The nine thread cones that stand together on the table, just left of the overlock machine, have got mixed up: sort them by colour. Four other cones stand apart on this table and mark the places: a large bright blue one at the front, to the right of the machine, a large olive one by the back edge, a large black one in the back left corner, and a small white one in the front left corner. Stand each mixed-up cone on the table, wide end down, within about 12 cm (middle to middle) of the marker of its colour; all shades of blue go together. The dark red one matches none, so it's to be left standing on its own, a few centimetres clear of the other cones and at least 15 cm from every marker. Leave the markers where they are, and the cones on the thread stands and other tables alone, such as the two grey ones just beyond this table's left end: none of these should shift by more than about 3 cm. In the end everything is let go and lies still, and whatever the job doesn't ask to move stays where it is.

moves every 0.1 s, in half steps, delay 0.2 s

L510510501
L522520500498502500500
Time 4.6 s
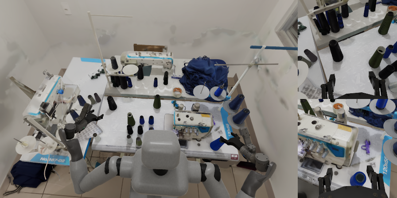C558 R628761341474559576595499533073e609754227 L414763382536557574590501456073e409767269

L550544497492508503500e498492482
L570564497489512507500e494484480
L590584491485518510500
L599588488483522508500
L601590484483522508500
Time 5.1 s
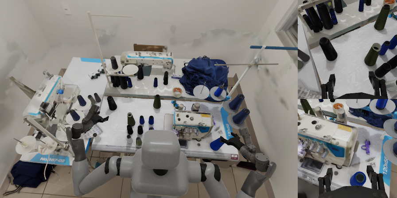C558 R628761341474559576595499533073e609754227 L427775382538563568586502450073e409766267

L599588484483522510500
L601586482485524510500
L599584480487524509500
L584572480489520509500e486492523
L570558481491516507500e486492525
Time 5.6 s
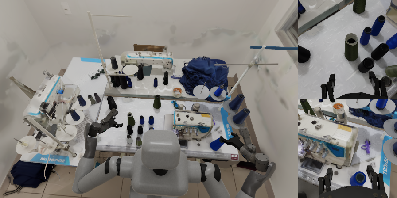C558 R628761341474559576595499533072e609754227 L451797378544574550575500434073e407766270

L545538486493512507500
L529524491496508502500
L512510499
L504506500
hold
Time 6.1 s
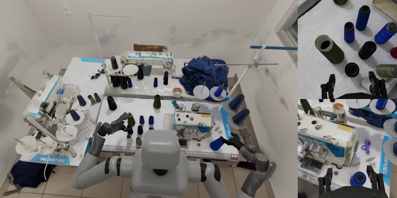C558 R628761341474559576595499533073e609754227 L462806375545578543569499428073e406765274

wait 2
L503516506
L509532507
L513546509
L515552511
L513546509
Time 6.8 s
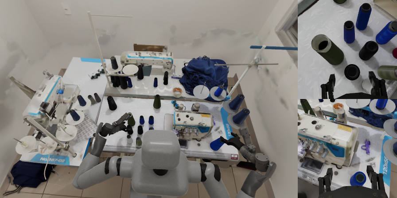C558 R628761341474559576595499533072e609754227 L463812377545578543569500428073e407767274

L511536507
L507520505500500500460
L504510502500500500460
L502504500500500500460
L500502500500500500473e494494505
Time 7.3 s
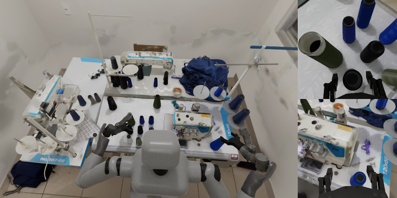C558 R628761341474559576595499533073e609754227 L465819378545578543569500428042e409769275

L498502500500500500480e492494505
L498502500498500502480
L500502500498500502480
hold
hold
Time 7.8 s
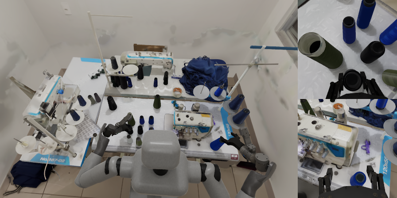C558 R628761341474559576595499533073e609754227 L465819378545579543569500428037e409769276

hold
hold
L496486500
L492472503
L470464517
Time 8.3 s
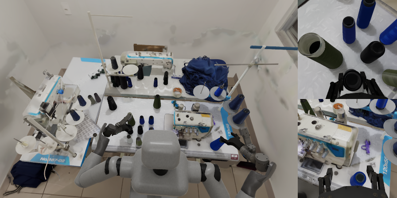C558 R628761341474559576595499533073e609754227 L465819378544579542569500428037e408768277

L449466531
L413472559502496500490
L397474578502494500490
L383472594504492502490
L385472596502490500490
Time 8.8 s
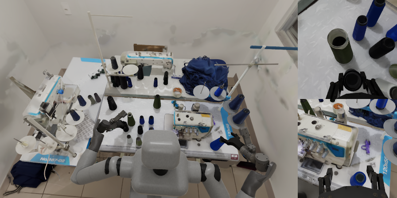C558 R628761341474559576595499533073e609754227 L450813387544579542570499429037e403763283

L385482594502486500490
L385486594502486500490
L404500582500482500490
L419506576502478500490
L453508555502484498490
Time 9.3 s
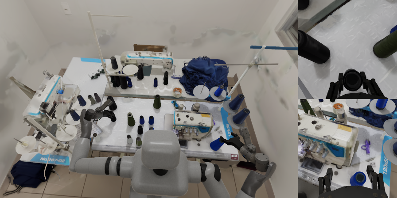C558 R628761341474559576595499533073e609754227 L422811409538579547578500437037e401758297

L471504537502490498490
L490498519
L499496508
L502496504
L502496504
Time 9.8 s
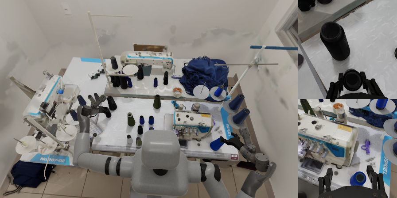C558 R628761341474559576595499533073e609754227 L414813416535579551583500444037e403758304

L504496504
L502496504
hold
hold
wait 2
L502510500
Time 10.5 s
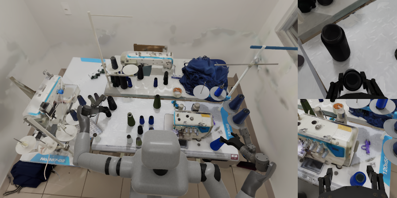C558 R628761341474559576595499533073e609754227 L415812417535579551583500444037e403759304

L502520500
L500528498
L498530498
L498524498
L500518498
L498512498500500502536
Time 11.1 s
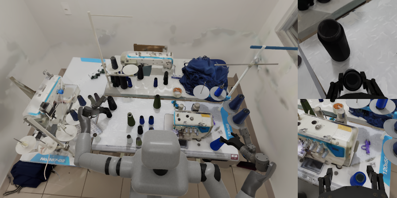C558 R628761341474559576595499533073e609754227 L415818417535578551583499444037e404760304

L498510498498500502536
L498506498498500500529
L500504500500500500510
hold
hold
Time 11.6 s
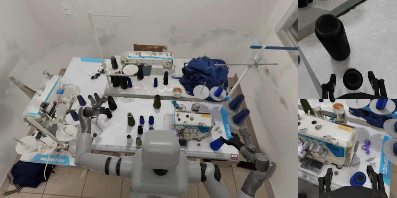C558 R628761341474559576595499533072e609754227 L415819417535579551583500444071e404761304

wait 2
R496516500 L498490496
R492532501500498500500 L497480494
R463562496502488502500e477482472 L491458491
R441584492504478502500e472472465 L489444487
R414600482501472506500 L482430480
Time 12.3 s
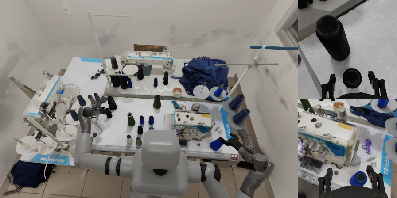C558 R625767341472558577593497536073e606753225 L415816416535579551583500444071e403759303

R398596484503468506500 L481428474
R386588487505468508500e488484483 L479436472
R383582491505472508500e499482488 L479448472
R379578492503474508500 L482470476
R375572496505476510500 L486488479
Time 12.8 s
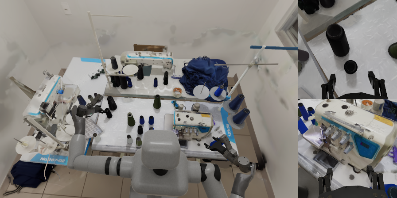C558 R601789339452553569581497559072e601751220 L410800410535579551583500444071e398753298

R369558501509482511500 L495498488
R368548503511484513500 L498500496
R362534504512484515500
R362526506510486515500
R358516510510490515500
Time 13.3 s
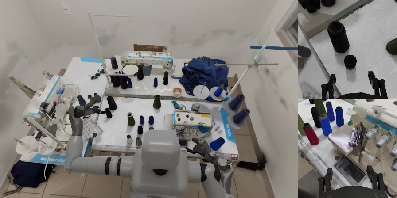C558 R569804338436544563570498571073e597754221 L409799408535579551583500444071e396751295

R356510512509492513500
R359504522509496511500
R360498530507500509500
R370496549500506504500
R378496564496510498500
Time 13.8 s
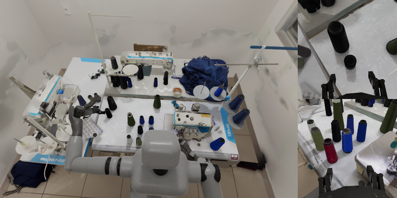C558 R535808343431535563567498575073e587764226 L409798407535579551583500444071e396751295

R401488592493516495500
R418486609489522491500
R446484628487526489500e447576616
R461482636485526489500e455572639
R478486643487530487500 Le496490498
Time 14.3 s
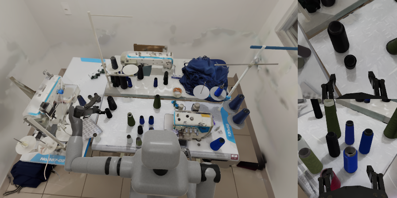C558 R514810365446548569579501561073e572778240 L408798407535579551583500444071e396751295

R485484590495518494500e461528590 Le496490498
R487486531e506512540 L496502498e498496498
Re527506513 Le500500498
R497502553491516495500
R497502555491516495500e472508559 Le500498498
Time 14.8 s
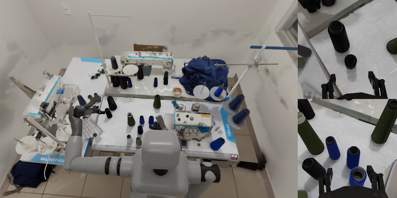C558 R512808383457554572586500551073e565787262 L408798407534579551582500443071e396750295

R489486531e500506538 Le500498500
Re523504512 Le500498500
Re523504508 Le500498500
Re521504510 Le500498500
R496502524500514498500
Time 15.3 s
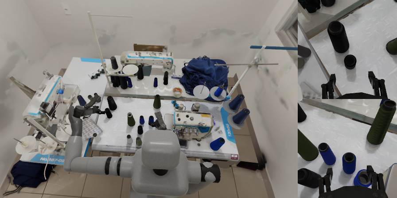C558 R511808389464558573590500544073e564788269 L408798407535579551583500444071e396750295

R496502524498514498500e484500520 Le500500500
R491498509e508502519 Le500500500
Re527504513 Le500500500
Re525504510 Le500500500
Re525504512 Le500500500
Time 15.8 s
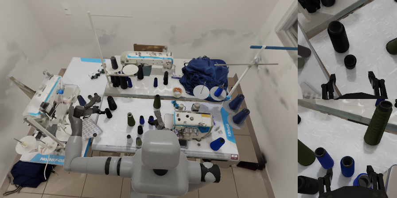C558 R511809392469559575592500539073e563788273 L408798407535579551583500444071e396750295

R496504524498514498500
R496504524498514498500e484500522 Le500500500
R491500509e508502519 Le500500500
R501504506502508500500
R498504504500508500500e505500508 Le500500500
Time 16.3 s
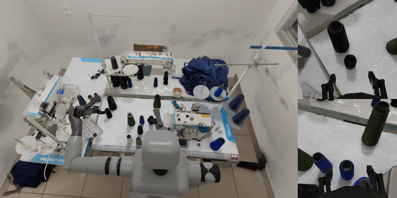C558 R510809396473559576594500533073e563788276 L408798407535579551583500444071e396750295

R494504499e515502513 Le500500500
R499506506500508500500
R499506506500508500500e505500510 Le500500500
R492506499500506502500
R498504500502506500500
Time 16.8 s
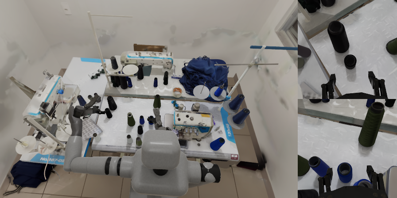C558 R510809397478559578596500527073e563789277 L408798407535579551583500444071e396750295

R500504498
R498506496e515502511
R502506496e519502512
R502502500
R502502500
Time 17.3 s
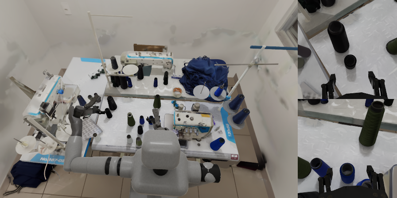C558 R509810397480558579597500524072e563789278 L408798407535579551583500444071e396750295

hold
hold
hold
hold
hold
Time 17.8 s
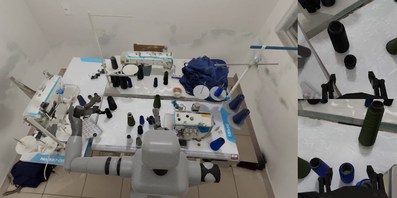C558 R509810397480558579597500524072e564789279 L408798407535579551583500444071e396750295

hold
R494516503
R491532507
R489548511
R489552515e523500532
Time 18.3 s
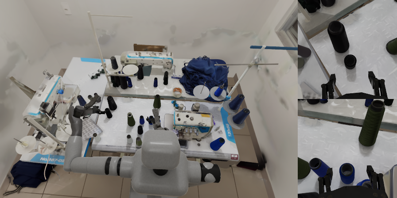C558 R509813398481558579597500524072e565789280 L408798407535579551583500444071e396750295

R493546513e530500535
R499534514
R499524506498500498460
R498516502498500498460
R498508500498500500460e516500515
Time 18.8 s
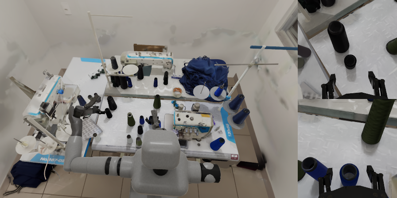C558 R507822401481558579597500524061e569789285 L408798407535579551583500444071e396750295

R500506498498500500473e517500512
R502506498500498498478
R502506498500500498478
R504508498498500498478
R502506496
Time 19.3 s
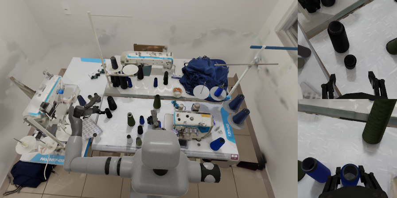C558 R507822402480558579597500524038e570789286 L408798407535579551583500444071e396750295

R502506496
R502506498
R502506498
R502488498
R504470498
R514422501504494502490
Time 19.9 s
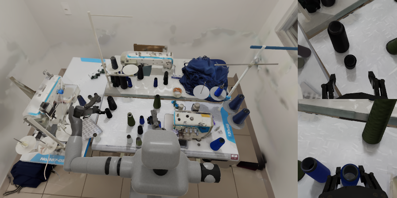C558 R507822401481559578597499524038e572788287 L408798407535579551583500444071e396750295

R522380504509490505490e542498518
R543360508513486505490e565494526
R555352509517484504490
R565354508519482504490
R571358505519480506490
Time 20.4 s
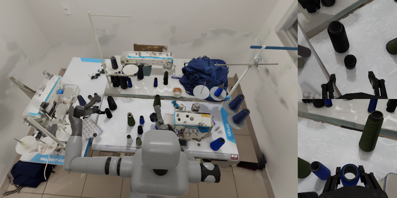C558 R514798400472556578594500534038e581787290 L408798407535579551583500444071e396750295

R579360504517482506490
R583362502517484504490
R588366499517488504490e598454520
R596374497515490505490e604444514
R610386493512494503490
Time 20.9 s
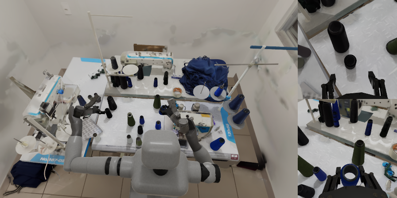C558 R532767399455545577587502550038e602780294 L408798407535579551583500444071e396750295

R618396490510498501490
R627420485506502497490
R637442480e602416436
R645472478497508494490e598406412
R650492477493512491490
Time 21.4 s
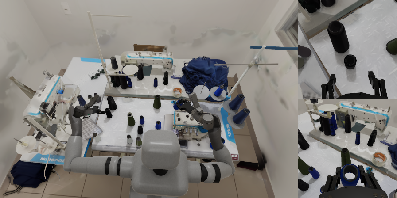C558 R561745395451540577585501553038e623766288 L408798407535579551583500444071e396750295

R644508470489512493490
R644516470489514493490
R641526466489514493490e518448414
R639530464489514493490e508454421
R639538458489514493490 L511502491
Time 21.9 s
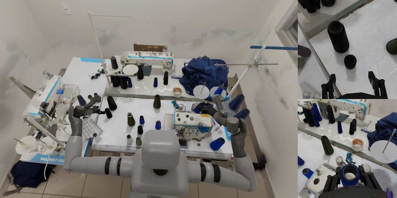C558 R597746388461549578589500545038e635751267 L408798407535579551583500444071e396750294

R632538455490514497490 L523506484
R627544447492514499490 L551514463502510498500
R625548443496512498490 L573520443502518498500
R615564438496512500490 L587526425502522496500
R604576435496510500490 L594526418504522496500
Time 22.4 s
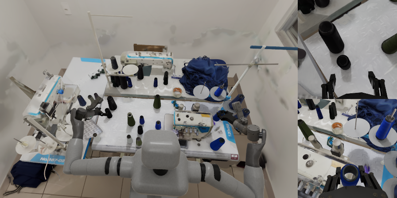C558 R630756376472556578594499535038e633746251 L417800401538578550579501439071e396752288

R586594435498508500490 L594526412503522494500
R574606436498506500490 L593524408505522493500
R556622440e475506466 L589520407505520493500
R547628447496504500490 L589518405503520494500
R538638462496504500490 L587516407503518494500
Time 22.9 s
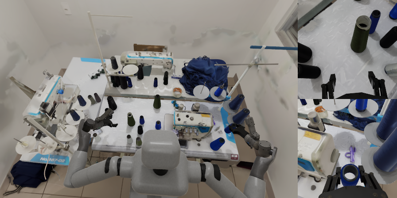C558 R652779361477557579596499529038e627748241 L440806380550574545566500425071e400756271

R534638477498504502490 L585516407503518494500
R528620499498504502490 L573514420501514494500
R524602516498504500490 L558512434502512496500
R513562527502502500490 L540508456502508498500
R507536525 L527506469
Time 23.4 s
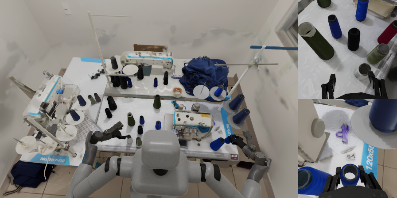C558 R661811356480559578597500525038e625752242 L458810360560570539554500416071e406757256

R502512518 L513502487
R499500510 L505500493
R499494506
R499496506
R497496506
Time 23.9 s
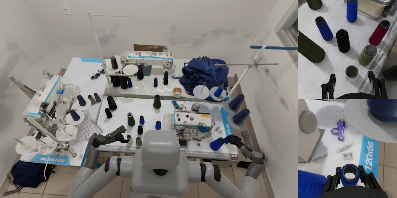C558 R662816358480559578597500524038e626755247 L462811356561570538553500415071e408756252

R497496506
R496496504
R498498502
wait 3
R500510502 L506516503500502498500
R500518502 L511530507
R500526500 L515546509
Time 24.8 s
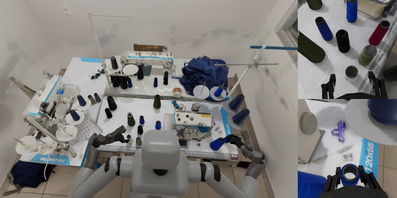C558 R662816359480558579597499525038e626755247 L462811356561569538553500415071e408757253

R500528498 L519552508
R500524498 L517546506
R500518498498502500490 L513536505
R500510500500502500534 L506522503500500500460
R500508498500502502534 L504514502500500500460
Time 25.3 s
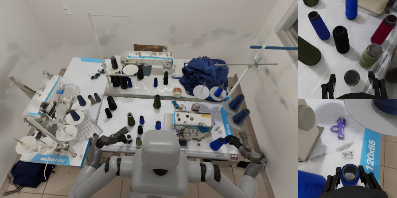C558 R662821359481559579597499525038e626757249 L466822358561569538552500415071e409760255

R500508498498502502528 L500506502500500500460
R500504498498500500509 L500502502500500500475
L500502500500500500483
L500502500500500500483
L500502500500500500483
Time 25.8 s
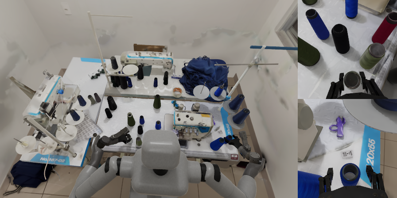C558 R662822359481559579597499524070e626757248 L466823358561569538552500415034e409761256

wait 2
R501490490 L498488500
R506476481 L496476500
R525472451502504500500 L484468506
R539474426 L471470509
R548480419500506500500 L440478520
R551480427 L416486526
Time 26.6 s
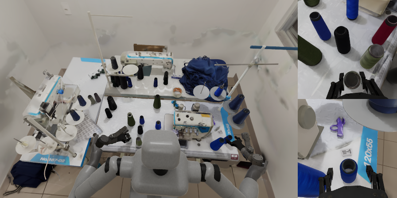C558 R665817351481558579597499524071e625754245 L463818359562569538552500415034e408759257

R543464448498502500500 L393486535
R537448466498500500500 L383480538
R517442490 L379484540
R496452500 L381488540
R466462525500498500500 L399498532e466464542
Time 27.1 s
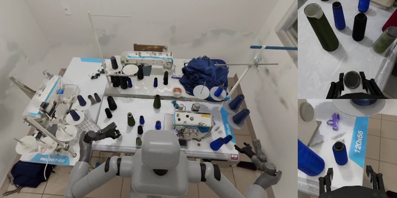C558 R674808340482559579597500523071e625749240 L439815366562569537552500414034e402755262

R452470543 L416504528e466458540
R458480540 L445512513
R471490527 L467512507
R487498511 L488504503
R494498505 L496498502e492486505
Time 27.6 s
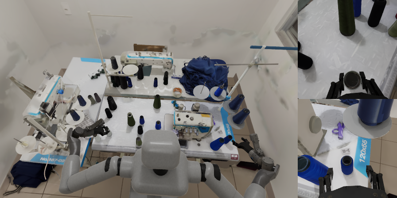C558 R665801347481559578597499524071e625748238 L421817372561569538553500415034e397750269

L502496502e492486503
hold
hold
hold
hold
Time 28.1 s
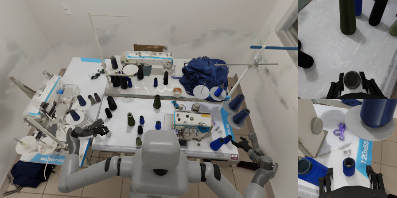C558 R664801348481559579597500524071e624748237 L421817372561569538552500415034e396748271

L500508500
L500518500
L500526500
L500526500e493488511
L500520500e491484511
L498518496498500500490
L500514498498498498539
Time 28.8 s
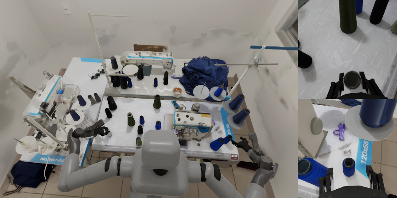C558 R664801348481559579597500524071e624748237 L421821372561569538552501415034e395748272

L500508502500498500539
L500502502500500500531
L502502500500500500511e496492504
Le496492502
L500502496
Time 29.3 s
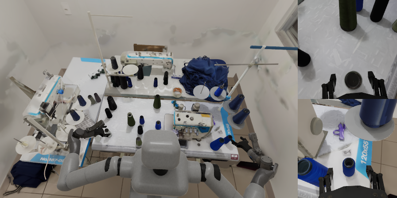C558 R664801348481559579597500524071e624748237 L421823372561569538553500415071e395747273

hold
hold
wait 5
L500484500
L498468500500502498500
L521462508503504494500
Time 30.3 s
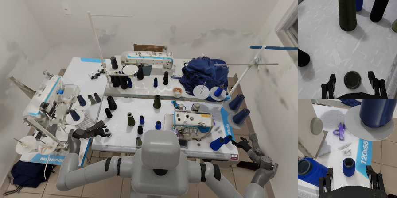C558 R664801348481559579597500524071e624748237 L421822372561569538553500415071e394746273

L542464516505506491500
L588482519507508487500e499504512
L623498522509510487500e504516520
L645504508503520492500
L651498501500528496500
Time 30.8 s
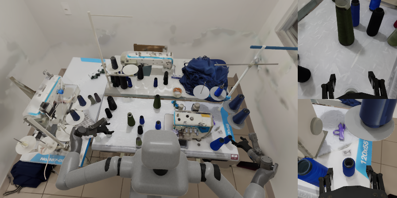C558 R664801348481559579597500524071e624748237 L436816376569562538549500413071e394747276

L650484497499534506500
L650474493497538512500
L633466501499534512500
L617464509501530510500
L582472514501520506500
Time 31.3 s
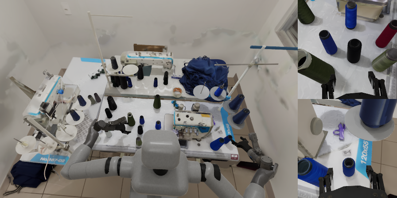C558 R664801348481559579597500524071e624748237 L471814374572567517524499403071e396752288

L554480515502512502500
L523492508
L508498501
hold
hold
